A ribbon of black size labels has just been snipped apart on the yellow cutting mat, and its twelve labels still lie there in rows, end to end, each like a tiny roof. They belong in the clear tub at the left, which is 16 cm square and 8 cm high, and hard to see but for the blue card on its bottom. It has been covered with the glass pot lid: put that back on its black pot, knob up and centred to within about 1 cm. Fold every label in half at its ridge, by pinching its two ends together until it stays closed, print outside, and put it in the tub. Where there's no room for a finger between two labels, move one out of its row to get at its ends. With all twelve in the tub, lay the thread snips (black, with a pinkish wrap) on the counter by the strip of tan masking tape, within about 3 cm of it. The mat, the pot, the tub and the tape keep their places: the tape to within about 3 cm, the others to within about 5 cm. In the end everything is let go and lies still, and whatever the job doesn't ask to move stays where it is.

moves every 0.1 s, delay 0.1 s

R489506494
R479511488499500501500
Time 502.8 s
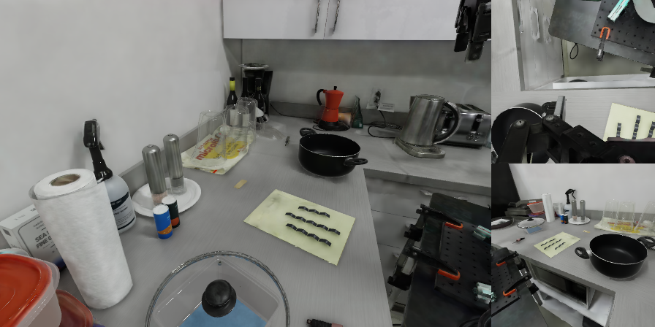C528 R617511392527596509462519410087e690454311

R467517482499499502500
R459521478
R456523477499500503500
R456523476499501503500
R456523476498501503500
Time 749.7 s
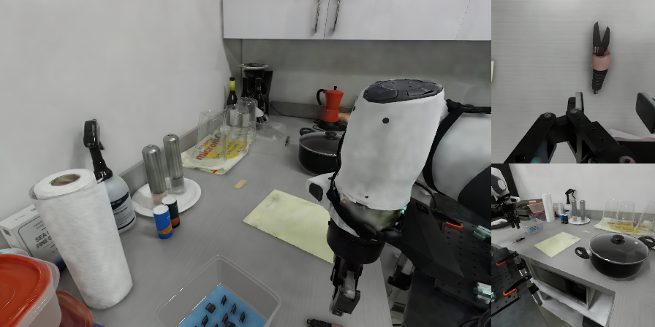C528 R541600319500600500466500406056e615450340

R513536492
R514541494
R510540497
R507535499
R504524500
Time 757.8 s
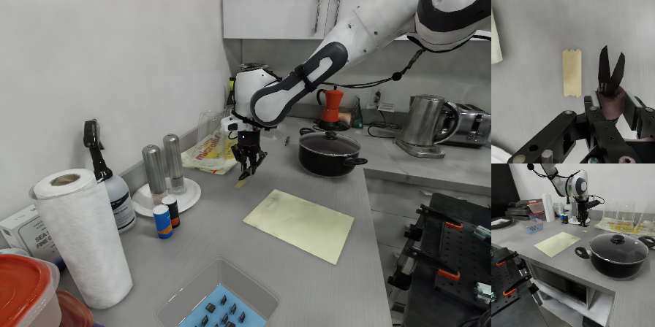C528 R505608439501600503586501449027e600489392

R494496510497494501490
R495497507497495501490
R497497505497496501490
R498497503497497500490
R499496502497498500490
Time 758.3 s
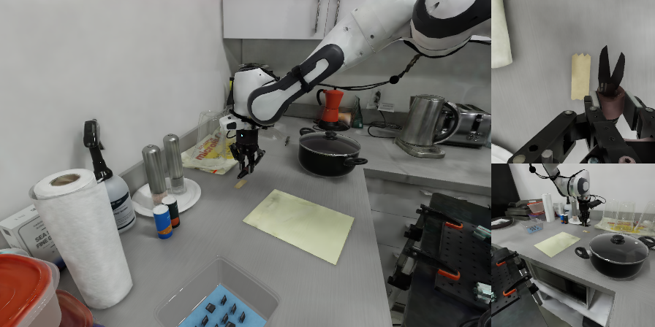C528 R503608442501600503588501452027e600492392

R499496501497498500490
R499496501497498500490
R499496501498498501490
R500498501
hold
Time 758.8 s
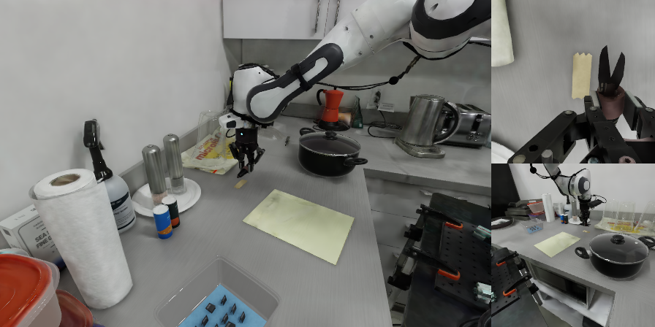C528 R503607442500600501588500453027e600492393

hold
R500501498
R500500498
hold
hold
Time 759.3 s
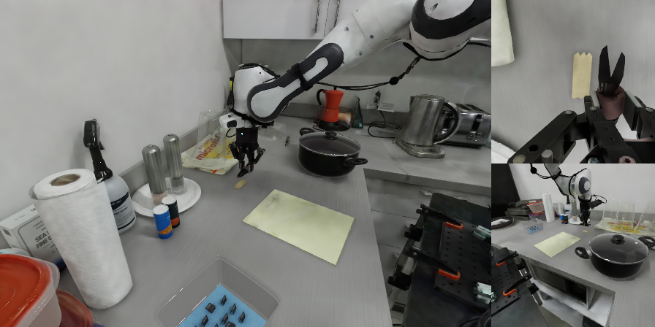C528 R503607442500600500589500454027e600493394

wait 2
R500511500
R500521500
R500528500
R499525501
R497523504
R496518506
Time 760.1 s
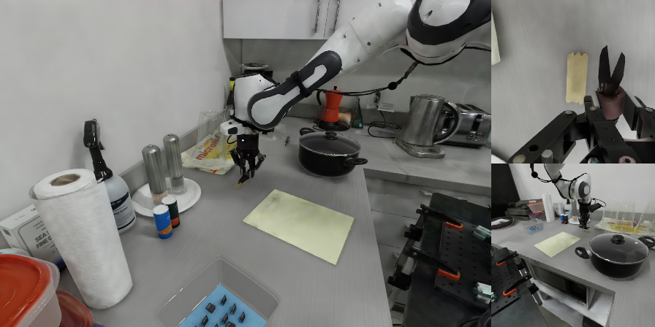C528 R504615440501600498589498454027e600496394

R495515506
R495514506
R494513506
R494513506
R494513506
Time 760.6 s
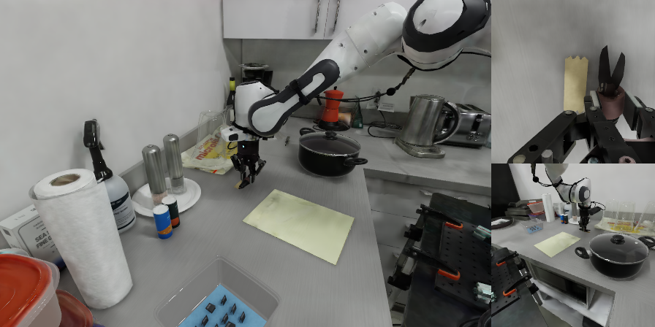C528 R505619440501600498589498454027e599499395

R495513506
R495510506
R495507506
R495504506
R495502506
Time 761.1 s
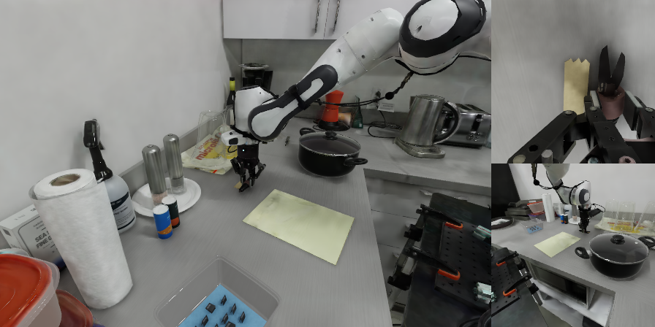C528 R504622441501600498589499454027e598501395

R496502505
R497501503
R498501502
hold
hold
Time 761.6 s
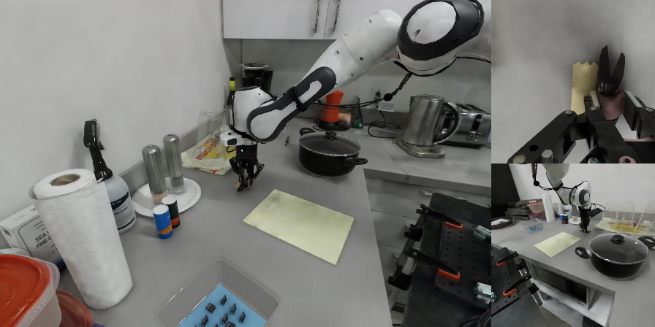C528 R503622442500600501589500454027e597501395

hold
hold
hold
hold
R501500499499500500521
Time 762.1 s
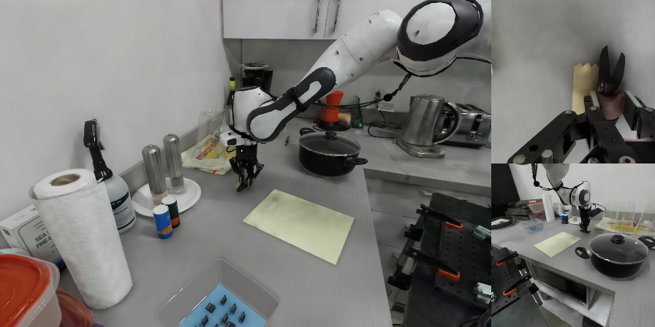C528 R503622442500600501588500453027e597502395

R501500499499500500521
R501500499499500500521
R501500499499500500513
R501500499499500500505
hold
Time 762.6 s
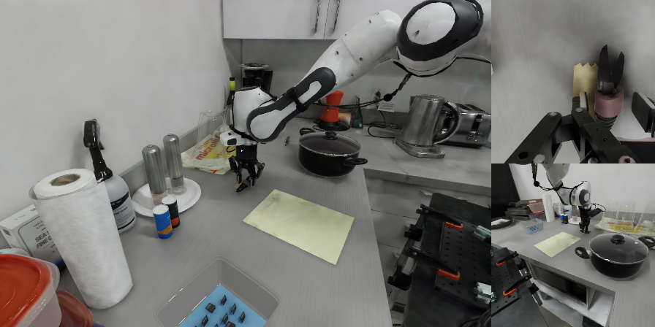C528 R503622442500600501588500453048e597502395

hold
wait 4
R500500498
R500479498499500500511
R500459498500500499511
R501438499500499499520
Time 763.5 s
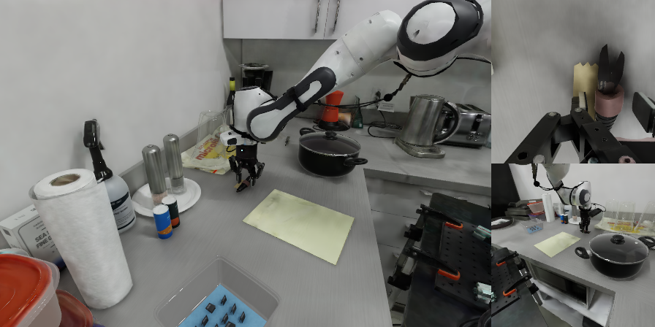C528 R502619442499600500588501453059e598499394

R504422499500499499512
R506437498500499499511
R509459495
R511483493
R511497492
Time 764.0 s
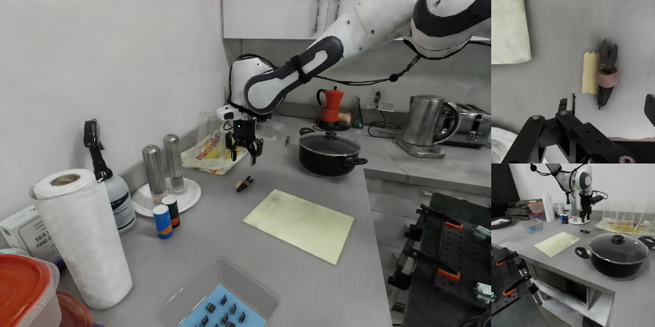C528 R501601444499600502588502453070e600492393

R510501492
R508499495
R504495499
R501493501
R499494502
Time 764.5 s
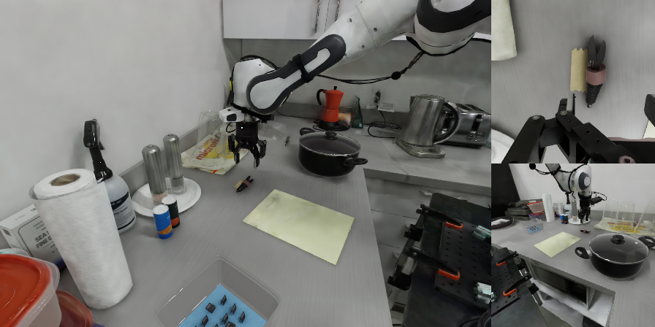C528 R503601442500600499589499454070e601490393

R499497502
R498501501
R498503501
R498503501
R497502500
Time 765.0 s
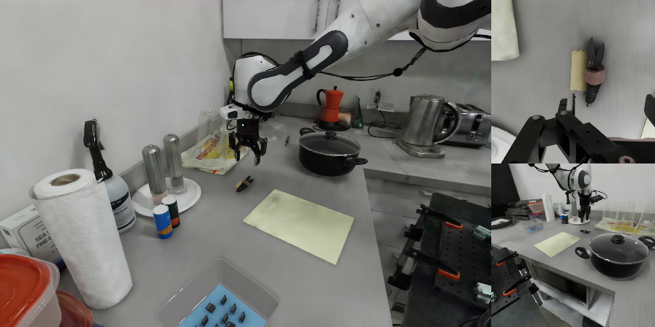C528 R504600442500600500589500454070e602488392

R497502500
R497502500
R497502500
R498501501
R498501501
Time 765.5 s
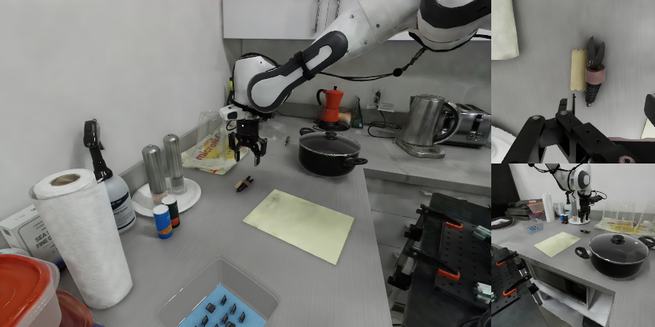C528 R504601442500600500589500454070e602488392

R498501502
R498501502
R498501502
R498501501
R498501501
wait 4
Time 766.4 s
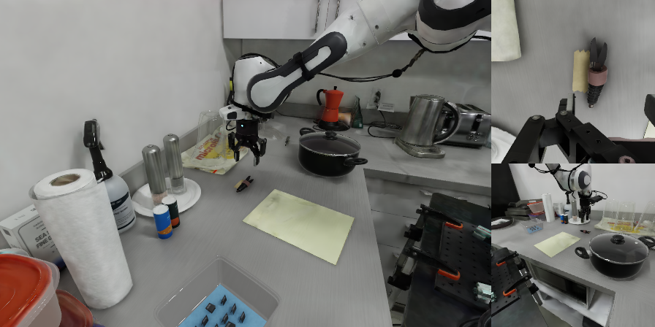C528 R503601442500600500589500454070e601489392

hold
hold
hold
hold
hold
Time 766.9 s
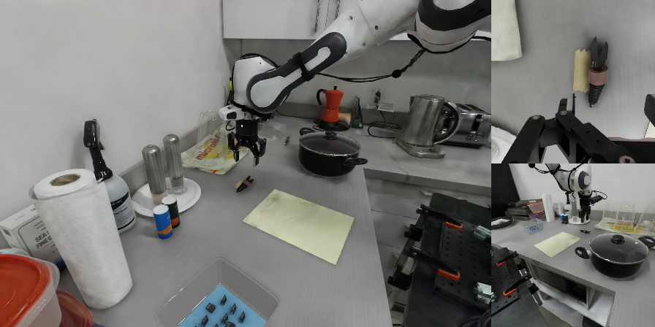C528 R503601442500600500589500454070e601489392

done
